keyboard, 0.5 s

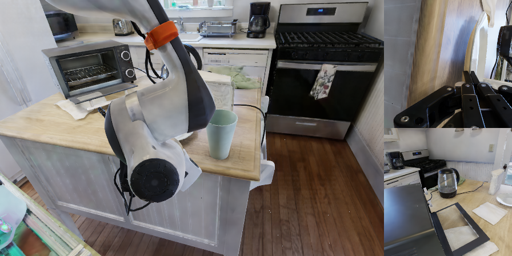R -84 379 502, -7 47 88, -3 -88 47, 3. Camera 408, -2 55 84, 100 3 0

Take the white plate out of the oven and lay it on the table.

> f1 z22
